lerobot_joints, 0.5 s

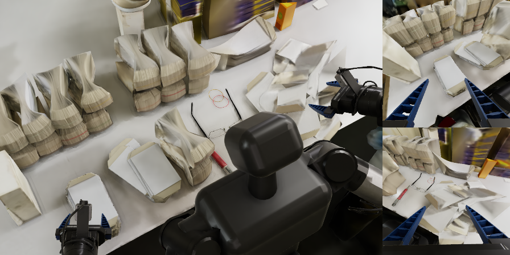R joints 50 -44 -70 -130 64 -66 52, 236 -409 180, 74 32 -59, 37 -93 -4, 101. L joints 34 39 69 -130 -73 -80 -48, 242 411 176, 75 -31 -59, -46 -88 -11, 87. Camera -317 385 1667, 39 -23 -89, -50 -87 0
{"right_j1.pos": 50.3, "right_j2.pos": -43.7, "right_j3.pos": -69.7, "right_j4.pos": -130.4, "right_j5.pos": 64.0, "right_j6.pos": -65.6, "right_j7.pos": 52.0, "right_grip.pos": 100, "left_j1.pos": 34.3, "left_j2.pos": 39.1, "left_j3.pos": 69.2, "left_j4.pos": -129.7, "left_j5.pos": -73.3, "left_j6.pos": -80.4, "left_j7.pos": -48.1, "left_grip.pos": 86}

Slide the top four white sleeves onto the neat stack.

{"right_j1.pos": 50.3, "right_j2.pos": -43.7, "right_j3.pos": -69.7, "right_j4.pos": -130.4, "right_j5.pos": 64.0, "right_j6.pos": -65.6, "right_j7.pos": 52.0, "right_grip.pos": 100, "left_j1.pos": 33.0, "left_j2.pos": 36.3, "left_j3.pos": 70.0, "left_j4.pos": -132.0, "left_j5.pos": -74.8, "left_j6.pos": -81.7, "left_j7.pos": 12.7, "left_grip.pos": 50}
